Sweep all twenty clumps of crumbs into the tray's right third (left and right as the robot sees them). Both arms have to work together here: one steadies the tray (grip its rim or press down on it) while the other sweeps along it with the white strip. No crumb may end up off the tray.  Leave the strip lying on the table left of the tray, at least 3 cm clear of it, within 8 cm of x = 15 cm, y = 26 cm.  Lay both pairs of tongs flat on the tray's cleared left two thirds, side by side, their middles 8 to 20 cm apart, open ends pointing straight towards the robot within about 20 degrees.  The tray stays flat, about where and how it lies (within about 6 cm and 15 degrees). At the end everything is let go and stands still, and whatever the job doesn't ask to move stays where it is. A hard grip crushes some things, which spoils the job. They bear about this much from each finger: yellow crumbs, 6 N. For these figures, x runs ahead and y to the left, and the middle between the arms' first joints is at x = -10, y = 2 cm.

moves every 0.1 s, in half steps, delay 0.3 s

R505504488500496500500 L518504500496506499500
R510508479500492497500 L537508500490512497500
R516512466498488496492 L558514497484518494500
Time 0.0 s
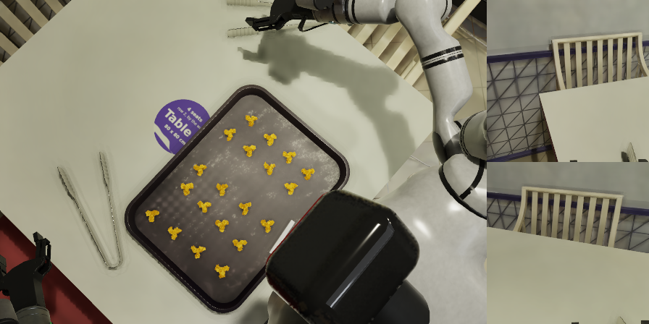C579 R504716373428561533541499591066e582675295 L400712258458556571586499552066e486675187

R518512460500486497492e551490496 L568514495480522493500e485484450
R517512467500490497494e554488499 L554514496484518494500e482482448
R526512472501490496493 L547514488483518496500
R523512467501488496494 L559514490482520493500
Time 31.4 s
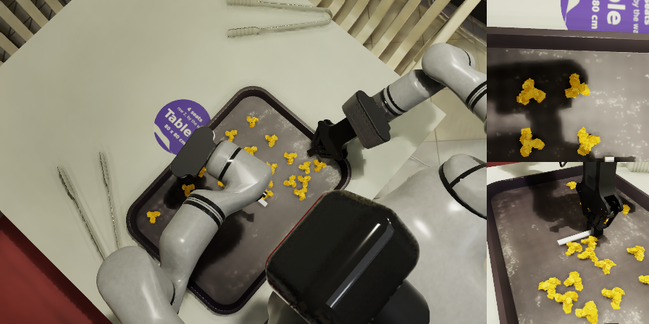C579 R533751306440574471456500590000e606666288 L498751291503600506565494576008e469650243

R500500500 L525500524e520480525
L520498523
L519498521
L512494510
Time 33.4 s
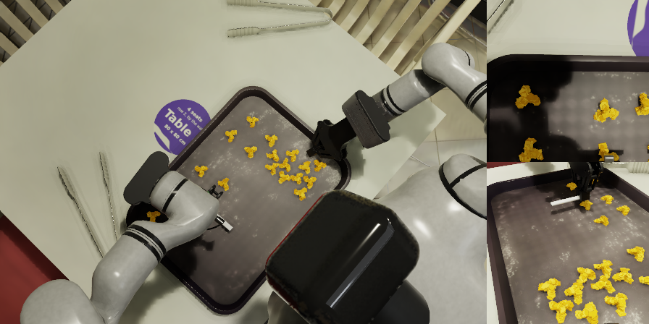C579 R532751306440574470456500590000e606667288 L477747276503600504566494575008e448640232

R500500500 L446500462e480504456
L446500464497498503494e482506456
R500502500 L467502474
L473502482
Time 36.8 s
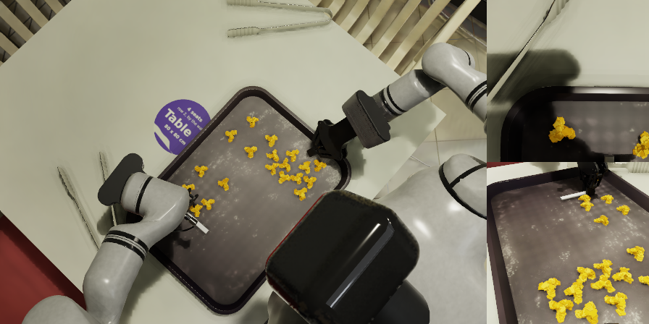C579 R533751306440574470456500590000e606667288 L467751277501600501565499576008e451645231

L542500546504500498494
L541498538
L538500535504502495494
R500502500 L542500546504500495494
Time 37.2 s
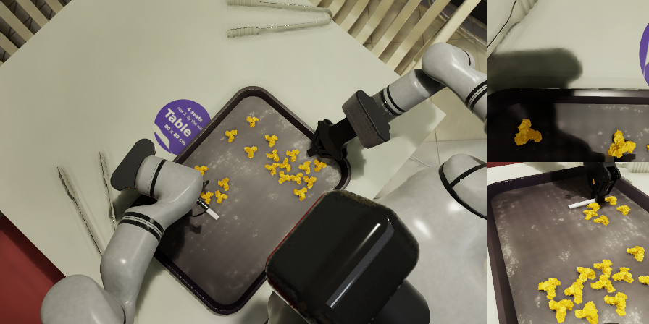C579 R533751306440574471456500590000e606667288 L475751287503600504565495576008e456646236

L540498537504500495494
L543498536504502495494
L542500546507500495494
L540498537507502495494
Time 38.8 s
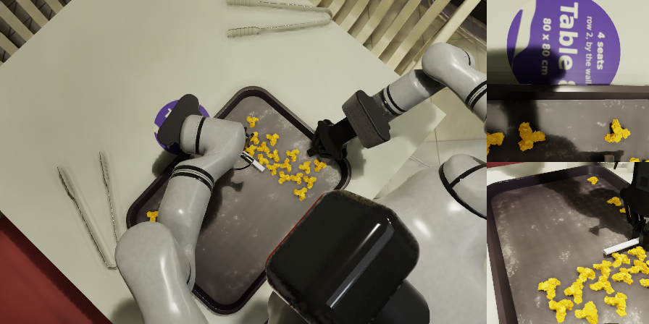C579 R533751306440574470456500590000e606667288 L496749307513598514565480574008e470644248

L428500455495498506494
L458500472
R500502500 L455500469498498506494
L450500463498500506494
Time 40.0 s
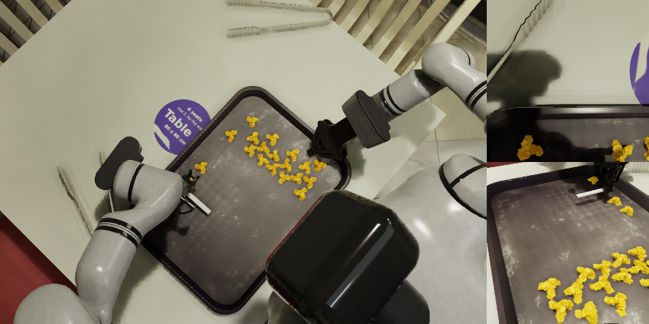C579 R533751306440574470456500590000e606667288 L465747284505600508566491575008e448640232

R500500500 L438500455496498507494
L458500469496498505494
R500502500 L465500476
L471500478497500503494
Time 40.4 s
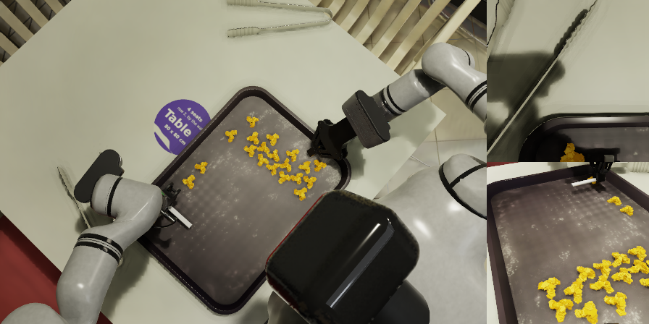C579 R533751306440574471456500590000e606667288 L456747277501600505566495575008e444638227

L469500478
L476500482
R500500500 L479500485499498502494
L483500489
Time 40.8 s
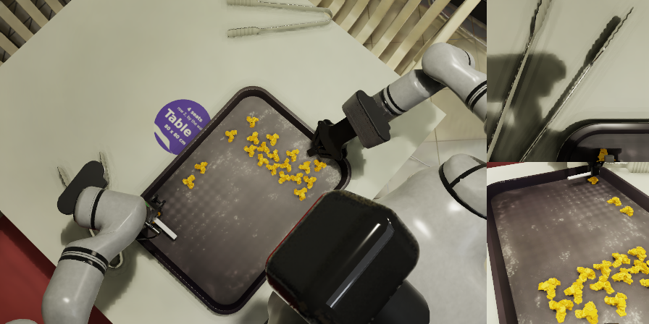C579 R533751306440574470456500590000e606667288 L450747273499600504566498575008e442637223

L487500491499500502494
L485500490
R500502500 L487500491499500502494
L486500488
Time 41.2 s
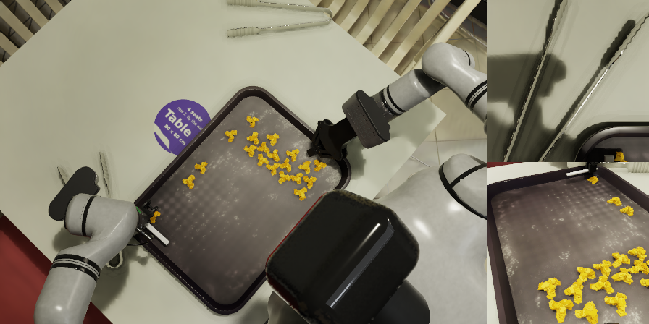C579 R533751306440574470456500590000e606667288 L447747270499600503566498575008e441637222

L491500492
L495500496
hold
R500500500
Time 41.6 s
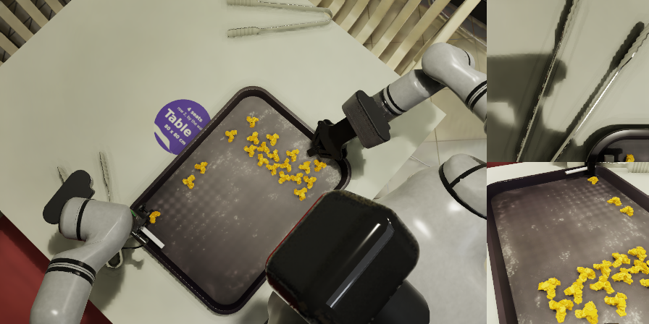C579 R533751306440574470456500590000e606667288 L444747268498600502566500575008e440636221

hold
R500498500 L499510502
L499520502499500502494
L503524500
R500500500 L503520497
L500512497
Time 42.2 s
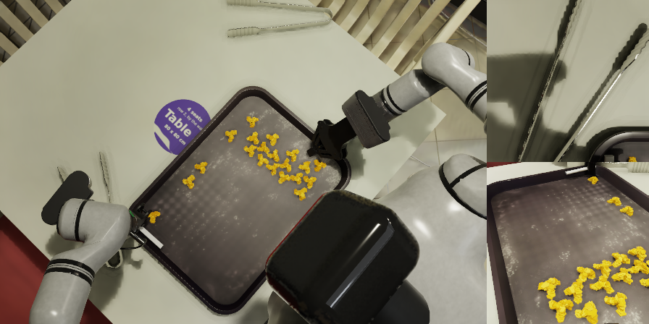C579 R533751306440574471456500590000e606667288 L444748269498600503566499575008e441637221

R500502500 L500506497
L509504511
R500504500 L520502525
L535500546
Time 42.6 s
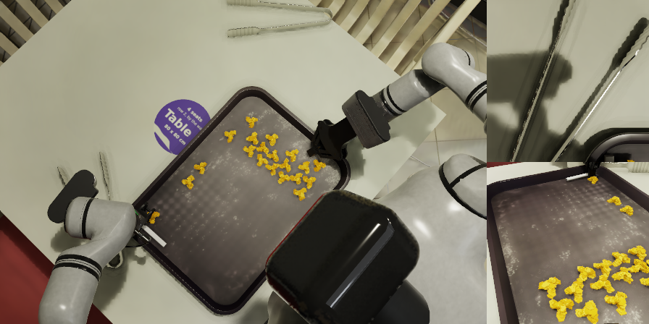C579 R533751306440574470456500590000e606667288 L445751270498600503566499575008e443639223

R500502500 L545500555503500500494
R502500501 L553500561505500497494e536518538
R502498501 L551500560e538520538
L534502534
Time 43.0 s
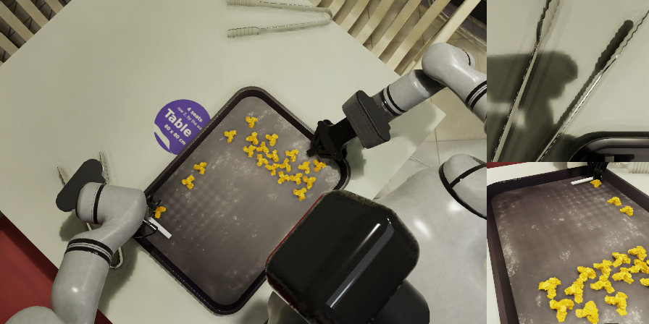C579 R533751306439574470456500590000e606667288 L450751277497600503565500576008e446640228

R500500500 L541502535501504496494
R500502500 L543502545504502495494
L538500538504500495494
R500504500 L541500538504500495494
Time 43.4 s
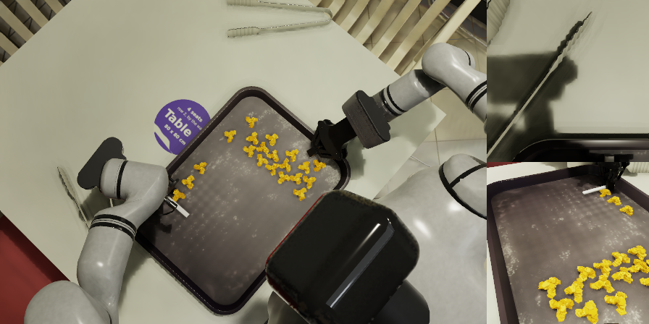C579 R533750306440574471456500590000e606667288 L457751286499600504565498576008e452643235

R500504500 L545500546507500495494
L543498536505502494494
R502502501 L540500534505502494494
R502500501 L543500545507500495494
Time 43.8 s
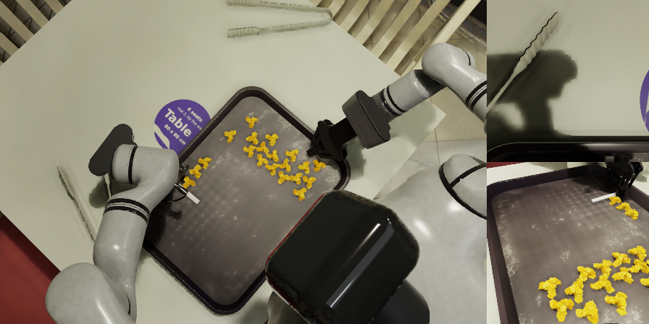C579 R533751306439574470456500590000e606667288 L465751295502600508565493576008e457644240

R500498500 L543500536505502494494
L544500535506502492494
R500500500 L546500545509500492494
R500502500 L541500535507502495494
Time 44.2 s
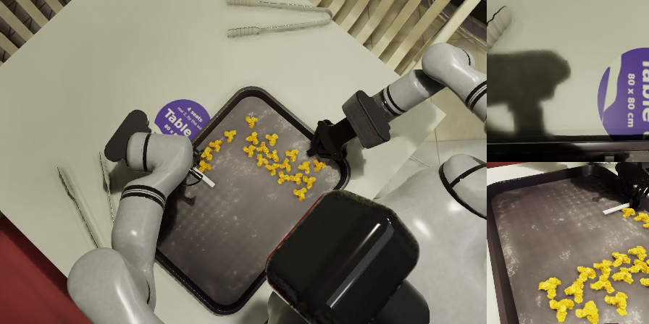C579 R533751306440574471456500590000e606667288 L472751302506599512565487575008e463644244

L538500530505502494494
R500502500 L538500535506500492494
L543498536511500491494
L539500528512500489494
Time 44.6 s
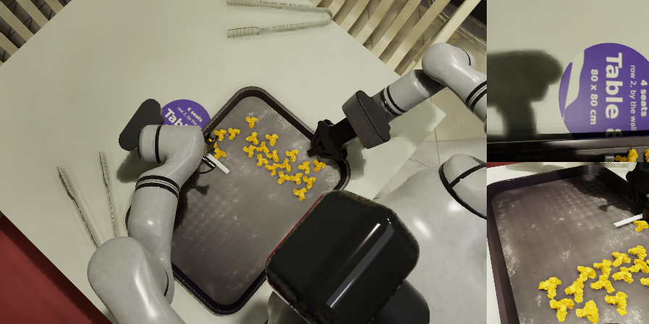C579 R533751306440574470456500590000e606667288 L478751309509598516565482574008e468645246

L526500522506500492494
L523502519
L519496511
L514490502
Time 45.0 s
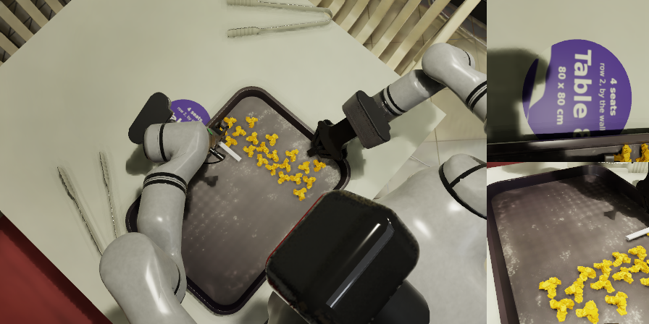C579 R533751306440574470456500590000e606667288 L484750315515596523563473573008e471646248

L482482474
R500500500 L454476455
L437484441493498505494e421474464
R500498500 L436490440489498509494e444470476
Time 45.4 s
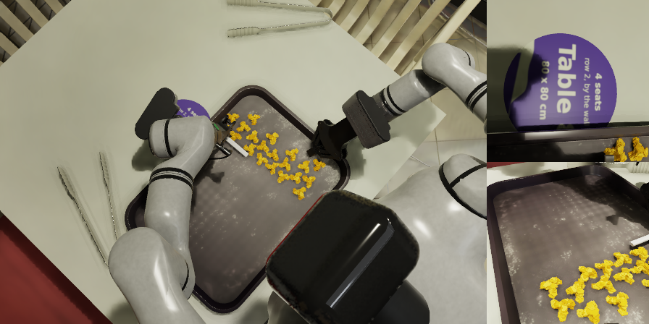C579 R533751306439574471456500590000e606667288 L487748315517596523563472572008e469645247

L454490455491500508494
R500500500 L455492454491500508494
L455494448489500507494
R500502500 L458496451489500507494
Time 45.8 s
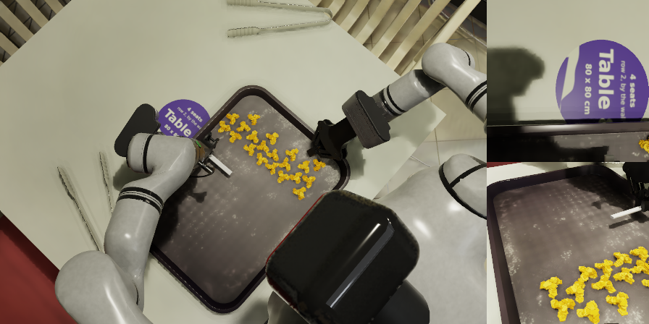C579 R533751306440574471456500590000e606667288 L478746305513597519564477573008e458642242

L472498471495500503494
L480498477496500502494
L480496475495500503494
L480496475495500503494
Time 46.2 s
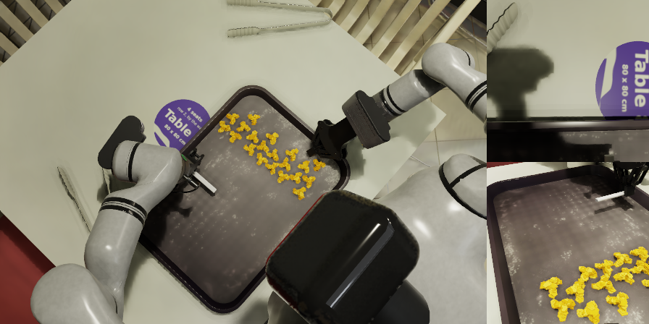C579 R533751306440574470456500590000e606667288 L470745296509599512565485574008e453639238

R500500500 L483498480496500505494
L484500481
R500500500 L489500485496500502494
L486498485
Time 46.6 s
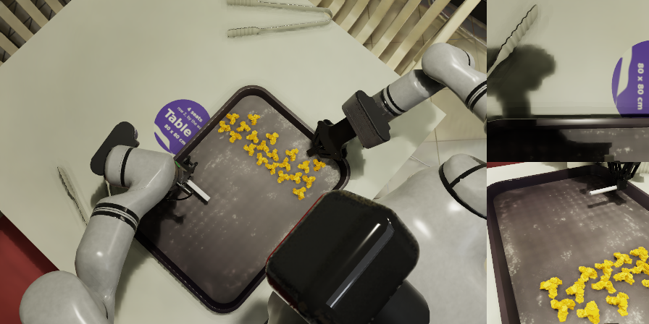C579 R533751306440574470456500590000e606667288 L467744292507599509565488575008e451638236

L489498488
L489498488497500503494
R500502500 L491500489
L495498496
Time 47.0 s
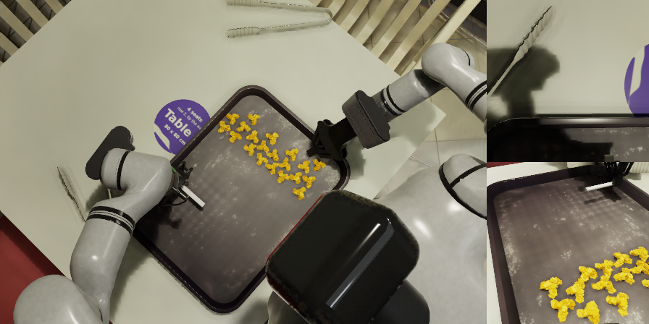C579 R533751306440574470456500590000e606667288 L465744289507599508566490575008e450637236

hold
R500500500
hold
R500500500
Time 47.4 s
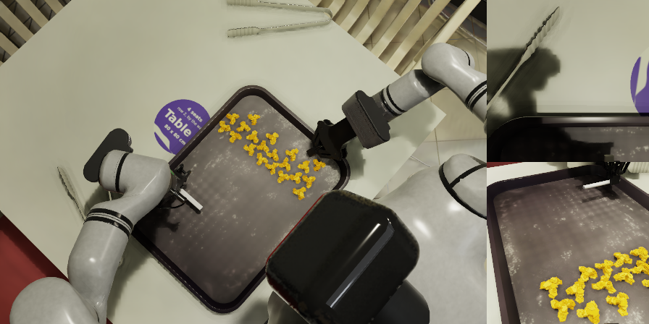C579 R533751306440574470456500590000e606667288 L464744288505600507566491575008e448637234

R502500501
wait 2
L491500479
L483498459
L468500441497498500494
L465498436497498503494
L465498433
L463498432499498502494
R500502500 L461498432
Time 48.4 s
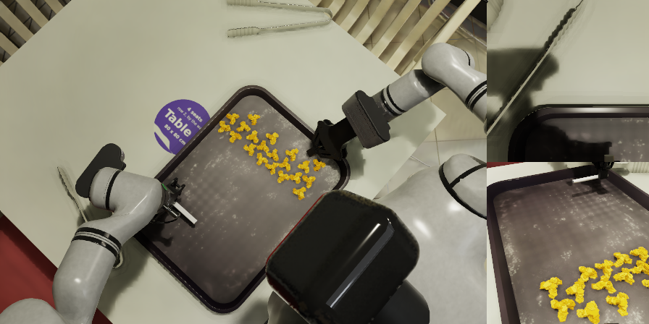C579 R533751306440574470456500590000e606667288 L461743279505600506566492575008e444636228

L463498432499496502494
L465498433497498503494e484500436
L465500433e488502434
R500500500 L468502430
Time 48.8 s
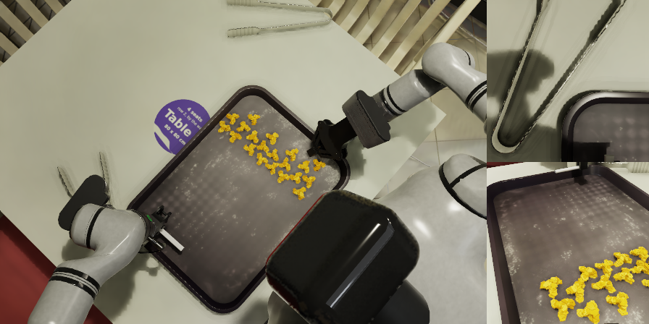C579 R533751306440574470456500590000e606667288 L454742264504600505565494575008e438633215

L468514436497498500494
R500498500 L472522447
L481522458499498502494
L486518467
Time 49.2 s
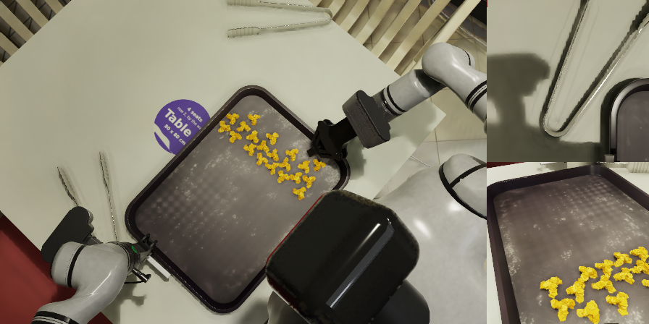C579 R533751306440574470456500590000e606667288 L448743253503600504565496575008e435633205

R498500499 L491514474
R498502499 L493510486
L495512490e506516490
L498514493e508518491
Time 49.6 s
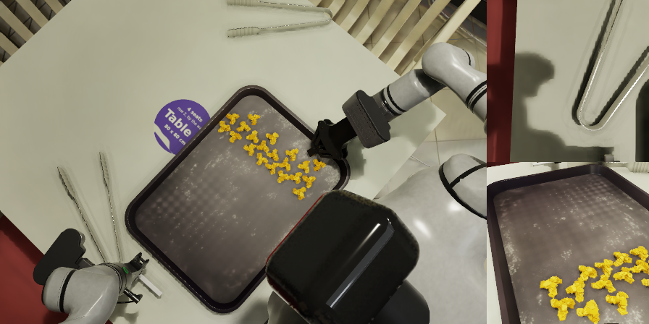C579 R533751306440574471456500590000e606666288 L444747245502600503565497576008e435633199

L501516490
L501516493
L501514496
L502514494498500499494
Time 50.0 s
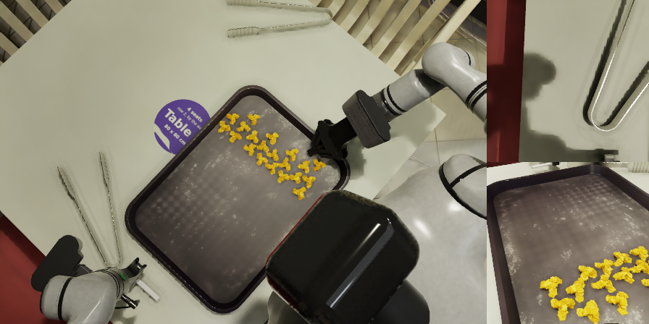C579 R533751306440574471456500590000e606666288 L443749243502600502565497576008e436635196

L501512496
L504508498
R498500499 L507504501
L507504501
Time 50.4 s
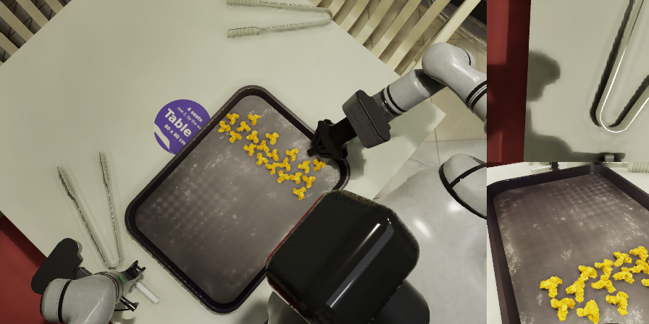C579 R533751306440574471456500590000e606666288 L442751241501600502565498576008e436636196

L506502500
L504502501
hold
hold
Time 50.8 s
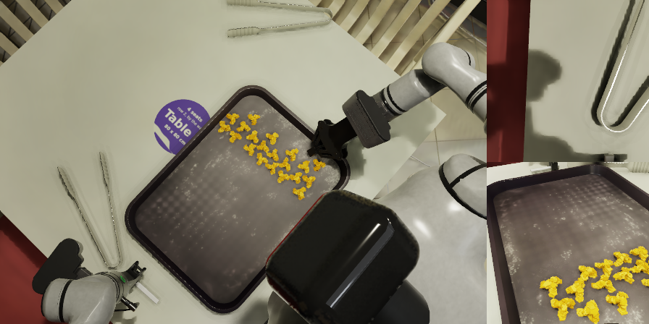C579 R533751306440574471456500590000e606666288 L442751241502600502565498576008e437637196

R502478501501504496500 L503500500500500500514
R503458503502506491500 L501500498500500500509
R509446521503510490514 L500496500500500500513
R516448537503512487506 L498492499500500500506
R516454543503510487505 L498490499
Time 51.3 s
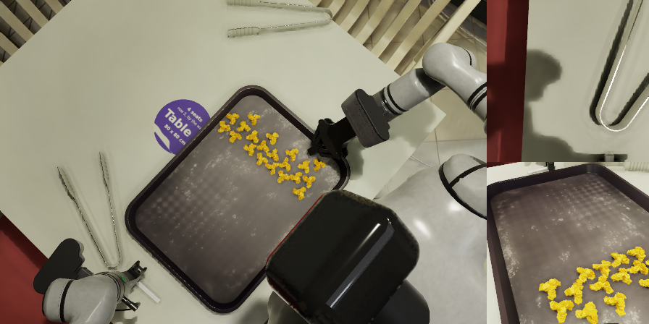C579 R533746307441576473459501591000e607665288 L443752242502600502565497576017e437637196

R517468551505508488500 L496484502502504504500
R519478564505510488505 L495478503503508505500
R519482567505510488505 L492476501503510505500
R518480565505510488507 L490468499503514505506
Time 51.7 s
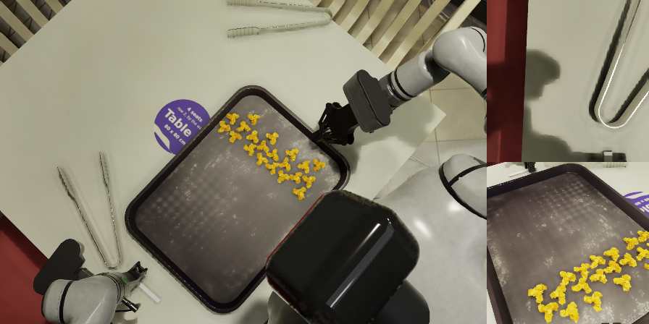C579 R536738315446582479468503595005e611663290 L443750242502600502565497576022e436635196

R519480567503510487505 L492458501506520505506
R518482565502510489500 L490456502508520506500e496474471
R517482567502510489506 L489456507508520509500e498478472
R518482568503510487505 L495458503506520508500
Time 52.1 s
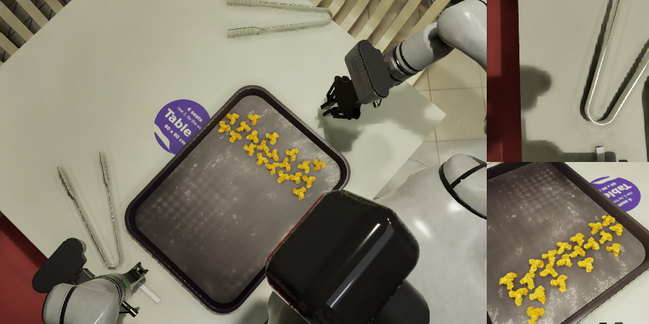C579 R540735329453587486477503597011e611661298 L443744242500600506574496568027e435632193

R518480568505508488500 L495460506506520508500
R519480567503510490506 L495460512508520509500
R518480568502510489505 L499460520509520508500
R517482567502510489500 L500460521508520506500
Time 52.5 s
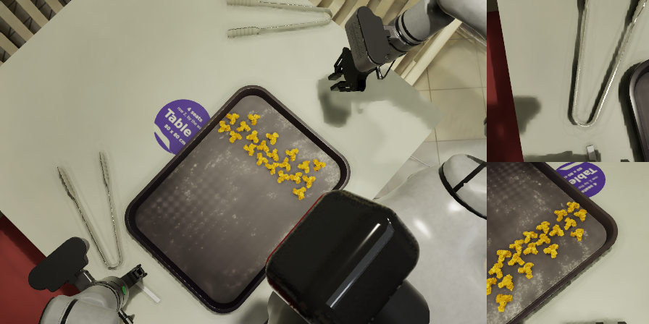C579 R544732342459591491485503599016e610658308 L443736243496599511583497556027e434627189

R515480568505510488506 L500460521506520508500
R518480565505510488505 L502462523508520509500
R515482563503510490500 L500464521508520509500
R509488539501506493500 L498476511505512504500
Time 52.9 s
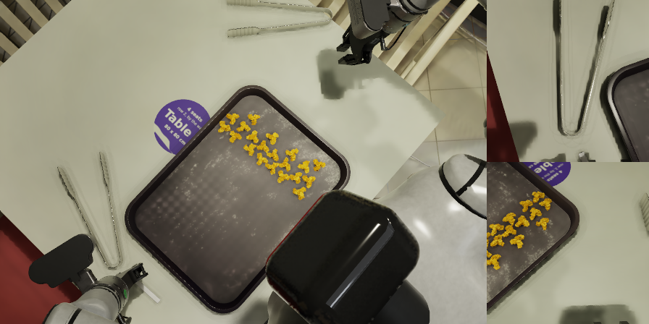C579 R549729356467594495494503600022e607654317 L445728247494598517590498543027e434622187

R505488531501504496505 L495488506
R507488529501504496506 L496496502
R507488532501506496500 L497498503
R504490527501504496500
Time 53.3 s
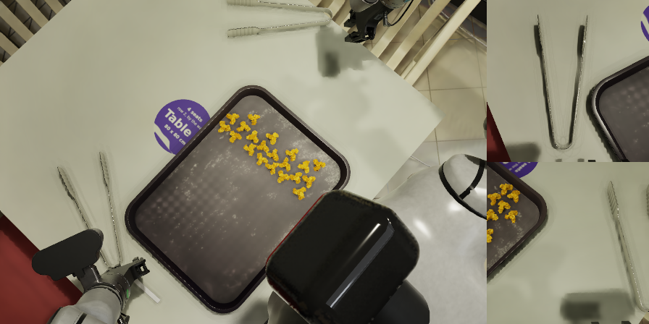C579 R552726365472596498499501600026e604651323 L445724250493598521594499535027e433619187

R502492520501502496500
R501494514
R501496511500502497500
R501494511
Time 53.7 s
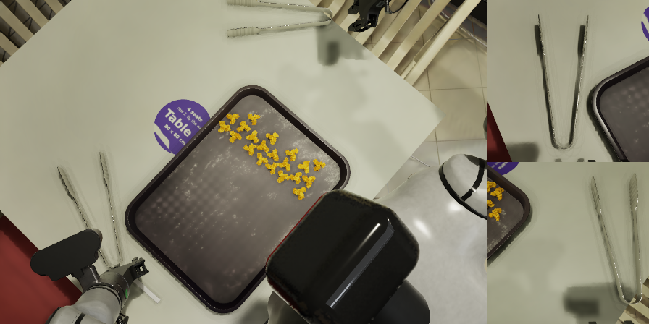C579 R553725371476597500503500600030e603649327 L445724250493597521594499535027e433619187

R501494511501502498500
R502494513
R499496507
R496496502
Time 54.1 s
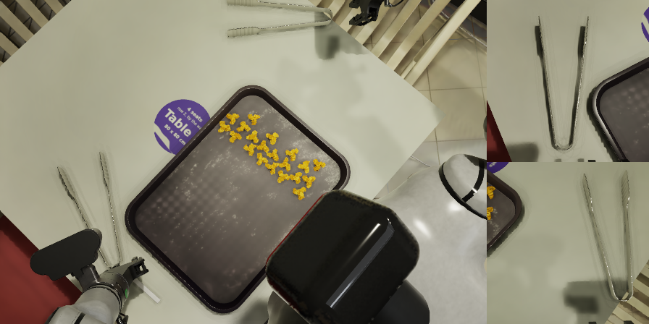C579 R554724373478597501504500600030e601648328 L445724250493597521594500535027e433619187

R496498499
R496498499
R496498499
R496498499
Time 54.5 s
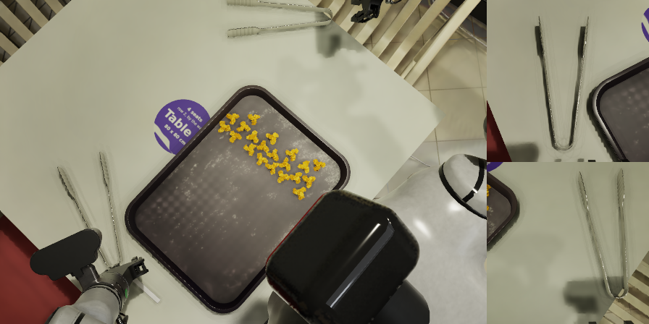C579 R554724374478597501505500600030e600648330 L445724250493597521594500535027e433619188

R496498499
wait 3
R477506502500498500500 L490508518500502500500
R458514503501494498500 L481516534499506502500
R439522503501488498500 L483522551500508500500
R432524502501488498500 L483526559500508497500
R429524503501488498500 L482526561500508497500
R429524503502488501500 L485526561500508497500
R428524504503486500500 L483526559500508497500
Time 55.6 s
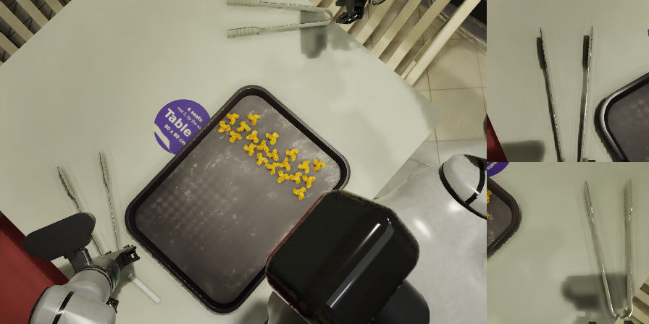C579 R544727375479598501499499600030e593649332 L438727258492597521595501531027e433621195

R429526503501488498500 L483526559500508497500
R428528501503488500500 L487532558500508497500e515540550
R432534502503488500500 L489538556500508497500e521546549
R442532500501488498500 L495538543498506496500
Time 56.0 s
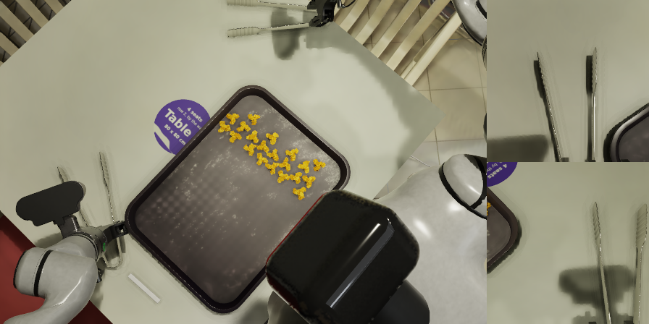C579 R532732375479598500491498600030e583650335 L433732268493598520597501526027e433625204

R460536500500494500500 L504540529
R477538499 L509540521
R491538498 L510538513
R493522499 L509522508
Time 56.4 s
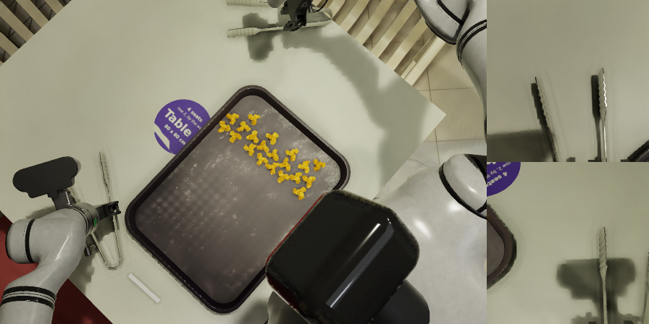C579 R519739376479598500484496599030e571650336 L428739278494598520598501522027e437633213

R496518499 L509518505
R496518499 L506520505
R497520497 L505522504
R496516499 L507520504
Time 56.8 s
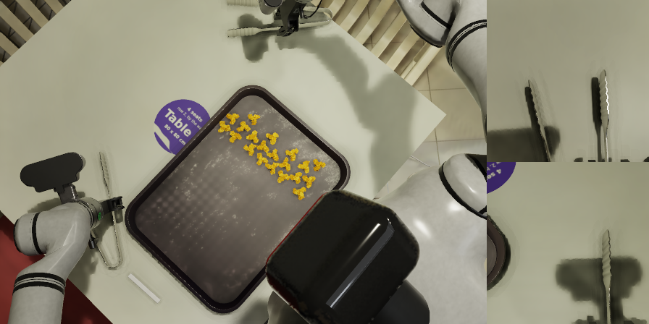C579 R517744376479598500484497599030e566651335 L429744280495598520598501522027e439637216

R497516500 L507518504
R497516500 L507516504
R496514499 L506516502
R496510499 L506514502
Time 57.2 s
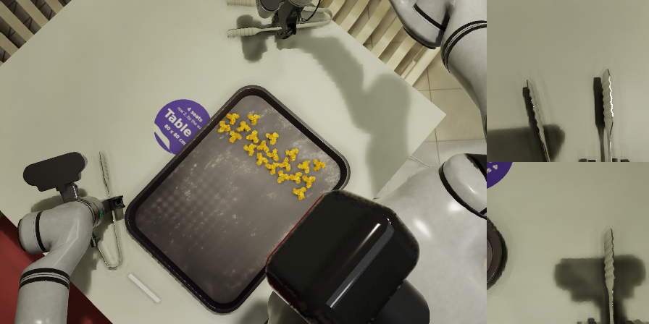C579 R517748376479598500484497599030e564651335 L429747281495598520598501522027e441639218

R498506499 L507508501
L507504501
L506502502
L504502501
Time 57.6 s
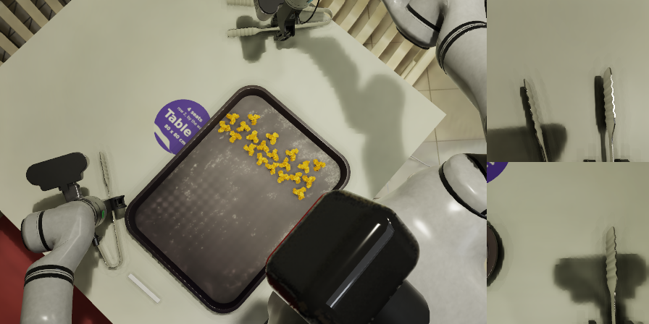C579 R516750376479598500484497599030e562651335 L429749281495598520598501521027e442640219

L504502501
L504502501
hold
hold
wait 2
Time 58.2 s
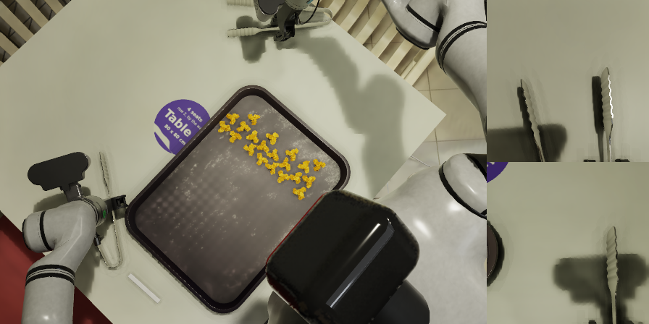C579 R516750376479598500484497599030e562651335 L429750281495598520598500521027e442641219

R500500500500500500486 L500500500500500500489
R500500500500500500486 L500500500500500500489
R500500500500500500490 L500500500500500500492
hold
hold
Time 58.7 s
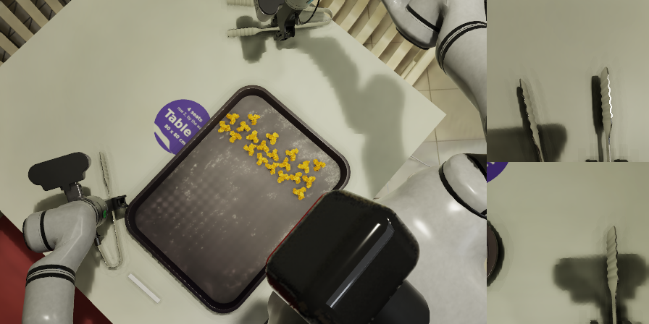C579 R516750376479598500484497599019e562651335 L429750281495598520598500521018e442641219

hold
hold
R500500500500500500484 L500500500500500500484
R500500500500500500484 L500500500500500500484
R500500500500500500492 L500500500500500500493
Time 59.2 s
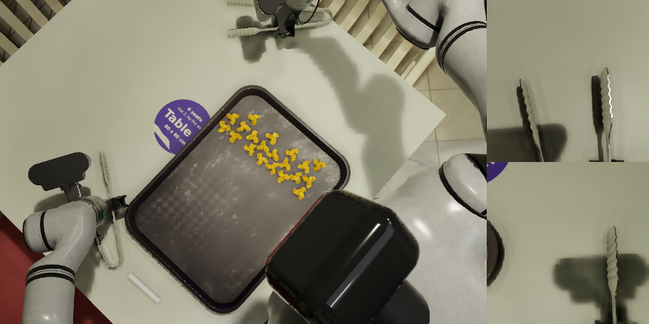C579 R516750376479598500484497599017e562651335 L429750281495598520598500521017e442641219

hold
hold
hold
hold
